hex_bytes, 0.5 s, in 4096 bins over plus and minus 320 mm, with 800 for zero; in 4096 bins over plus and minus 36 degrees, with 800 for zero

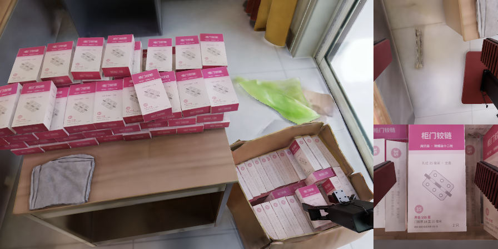R 387 836 238, -12 89 43, 96 0 27, 81. L -465 393 178, 1 100 1, 100 -1 -6, 86. Camera 1075, -2 84 54, 100 3 0

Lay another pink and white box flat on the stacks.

7C58068768008008001BE800800800800800800000
